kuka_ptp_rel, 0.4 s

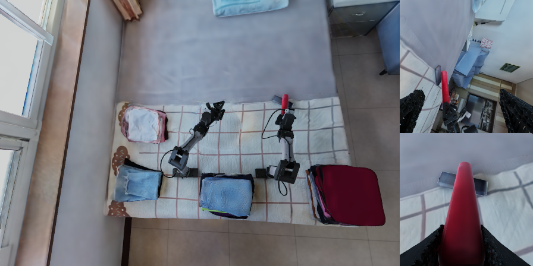R joints -12 83 49 -9 4 4, 393 -405 143, 71 -22 -67, -31 -95 -1, 41. L joints -30 101 64 23 12 -99, 445 11 236, 72 -66 -24, 30 -1 95, 93. Camera 3 -7 1459, 21 14 -97, 1 -99 -14

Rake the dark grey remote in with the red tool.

R: PTP_REL {A1 0.20, A2 -1.68, A3 -1.41, A4 -0.14, A5 0.05, A6 -0.16}
R: GRIP(0.0)
L: GRIP(92.8)
